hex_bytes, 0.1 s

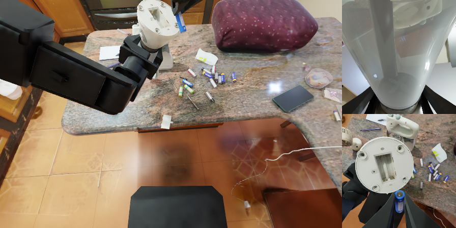R 14 165 347, -21 89 40, 90 1 45, 13. L -61 279 396, 34 -5 94, -85 -43 29, 58. Base. Camera 520, -1 87 49, 100 1 0

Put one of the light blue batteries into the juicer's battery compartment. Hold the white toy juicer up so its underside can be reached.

7FF7F37FE8018067F4FFF7F17EA80480E7F1805D26800800800
